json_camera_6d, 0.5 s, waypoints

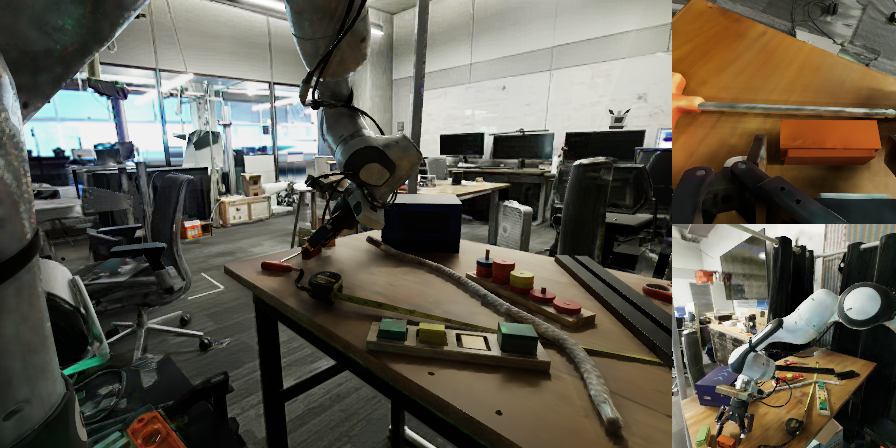R -58 62 859, -64 65 42, 39 -20 90, 80. Camera 259, -2 -98 -21
{"arm": {"position": [-0.058, 0.062, 0.859], "rotation": [-0.665, -0.737, 0.124, 0.393, -0.203, 0.897], "gripper": 0.080}}

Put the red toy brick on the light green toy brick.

{"arm": {"position": [-0.057, 0.063, 0.858], "rotation": [-0.666, -0.735, 0.126, 0.387, -0.196, 0.901], "gripper": 0.040}}
